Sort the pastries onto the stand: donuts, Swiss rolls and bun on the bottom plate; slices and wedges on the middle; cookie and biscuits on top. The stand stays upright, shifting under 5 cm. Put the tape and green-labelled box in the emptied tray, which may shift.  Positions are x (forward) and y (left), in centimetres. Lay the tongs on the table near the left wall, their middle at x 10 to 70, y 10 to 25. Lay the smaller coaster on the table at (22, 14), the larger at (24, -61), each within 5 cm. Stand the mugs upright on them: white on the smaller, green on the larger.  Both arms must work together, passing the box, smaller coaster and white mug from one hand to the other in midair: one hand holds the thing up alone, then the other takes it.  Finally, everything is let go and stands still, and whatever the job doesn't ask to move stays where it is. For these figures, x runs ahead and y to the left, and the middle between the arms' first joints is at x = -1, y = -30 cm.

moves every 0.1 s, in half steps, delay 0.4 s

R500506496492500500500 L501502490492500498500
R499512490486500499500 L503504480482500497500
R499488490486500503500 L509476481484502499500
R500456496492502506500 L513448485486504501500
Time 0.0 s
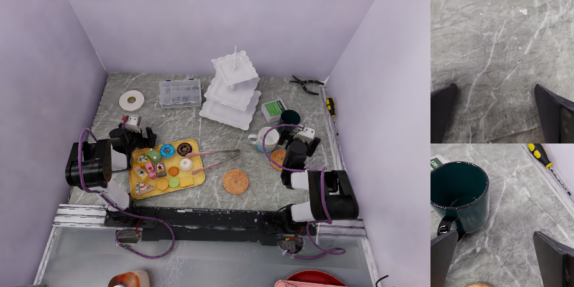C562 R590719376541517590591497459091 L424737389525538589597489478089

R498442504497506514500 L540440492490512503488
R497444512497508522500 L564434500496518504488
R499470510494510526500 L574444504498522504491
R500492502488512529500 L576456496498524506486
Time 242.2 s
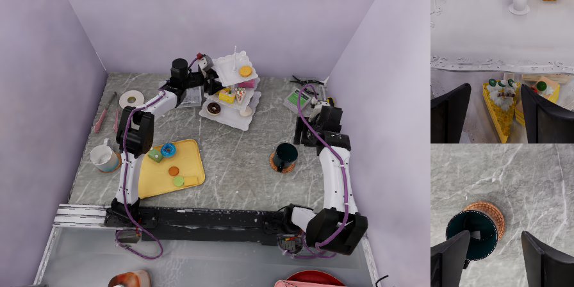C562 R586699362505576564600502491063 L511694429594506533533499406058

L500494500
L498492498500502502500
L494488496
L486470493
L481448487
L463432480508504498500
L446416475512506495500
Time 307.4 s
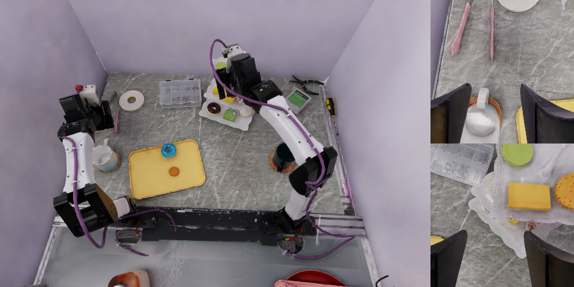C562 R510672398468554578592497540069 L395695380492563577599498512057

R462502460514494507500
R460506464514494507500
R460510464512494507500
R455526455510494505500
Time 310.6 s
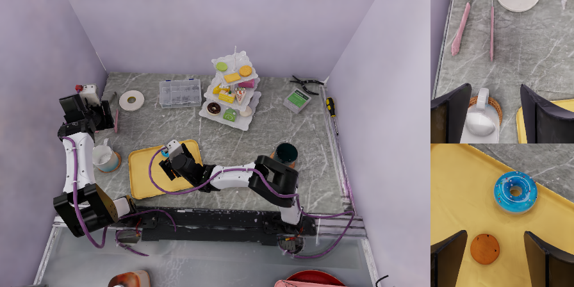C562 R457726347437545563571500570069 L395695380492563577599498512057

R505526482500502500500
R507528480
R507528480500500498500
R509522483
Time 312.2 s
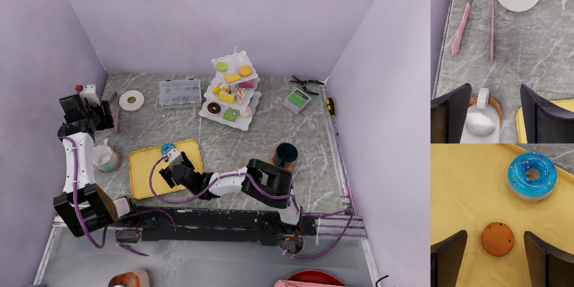C562 R457731343436544563571501570069 L395695380492563577599498512057

R498508500500500502500
R496512502500500504500
R496520502
R498520502
R498516502
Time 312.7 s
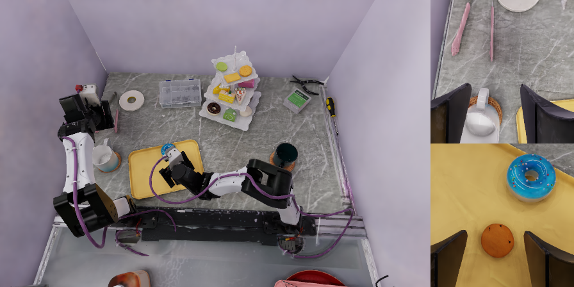C562 R457731343436544564571501570069 L395695380492563577599498512057

R498512502500500502500
R496508502
R498510502500500500500
R500512502
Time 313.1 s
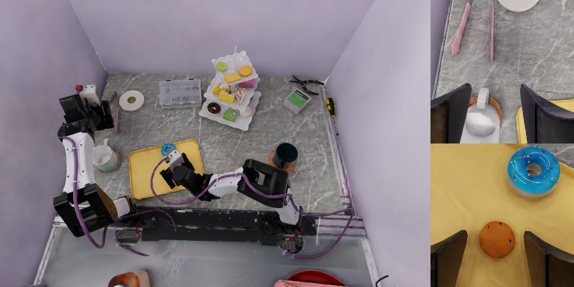C562 R457735343437544564571501570069 L395695380492563577599498512057

R500510502
R502510500
R504510500
R504510500
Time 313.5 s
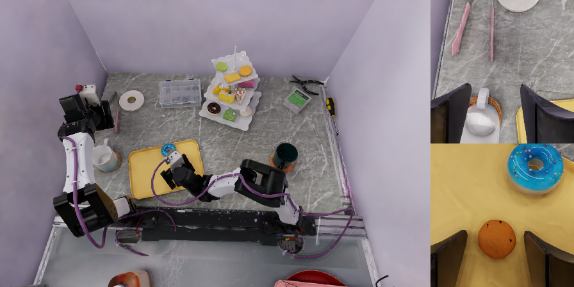C562 R457737343436543564571502570069 L395695380492563577599498512057

R504510500
R504510500
R504510500
R504510500
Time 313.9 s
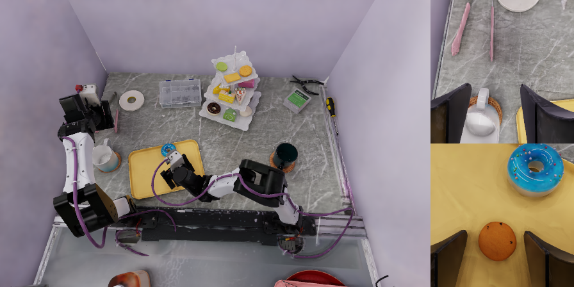C562 R457737343436542564571502570069 L395695380492563577599498512057

R504510500
R504510500
R504508500
R504508500
R504508498
R504508498
R504508498498498496463
R504508498498498496463
R502508498498498496474
R502506496498498496490
R502506496498498496490
R502506496498498496490
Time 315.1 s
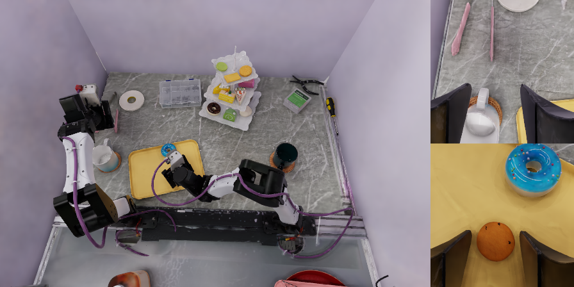C562 R457737344437542565572501569043 L395695380492563577599498512057

R506504496496498494490
R508500494496498492490
R506486494496498492490
R504470494498498494490
R504462496498498496490
R500454498500500502490
R498456502
R494456504502502506490
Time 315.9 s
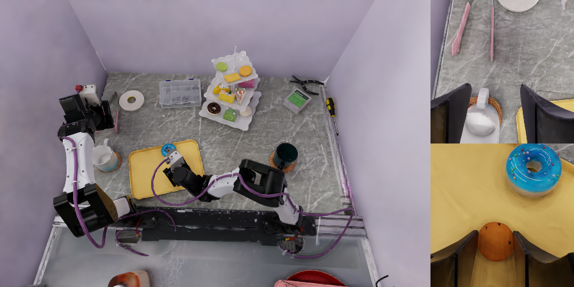C562 R457737344437544564572501570043 L395695380492563577599498512057

R492456506502502508490
R492456506502502508490
R490456507504502508490
R490456505504502508490
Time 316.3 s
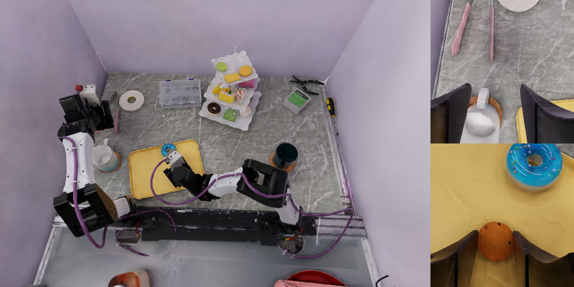C562 R459737343438547563571500570043 L395695380492563577599498512057

R488458507505502510490
R486458509505502512490
R482458509505502514490
R480460509505502514490
